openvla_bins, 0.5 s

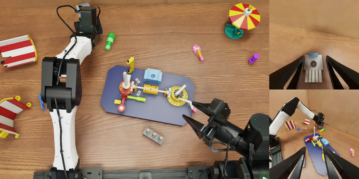R 160 62 647, -74 -47 48, 63 -73 27, 44. L -204 -288 999, -22 -49 85, 96 -27 9, 57. Camera 886, 0 -33 -94

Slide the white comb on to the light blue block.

128 128 128 128 128 128 122 126 123 137 128 127 128 161
